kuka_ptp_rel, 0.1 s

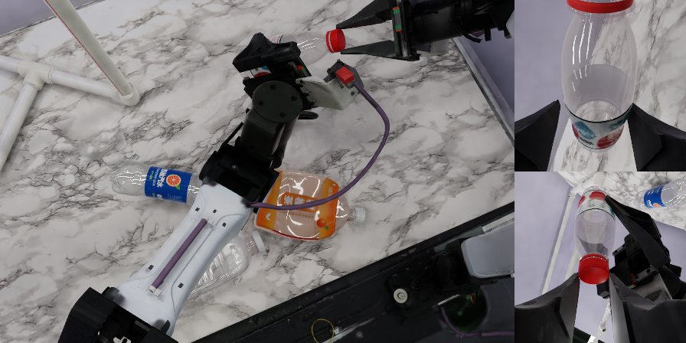R joints -16 97 83 -58 -50 87, 380 -255 239, 40 69 -61, -91 24 -33, 31. L joints -53 124 91 20 -14 49, 426 -160 180, 75 -62 -24, -53 -35 -77, 71. Camera 135 -3 777, 22 -10 -97, -41 -91 0

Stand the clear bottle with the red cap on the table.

R: GRIP(0.0)
L: PTP_REL {A1 -0.03, A2 -0.20, A3 0.02, A4 -0.43, A5 -0.12, A6 -0.11}
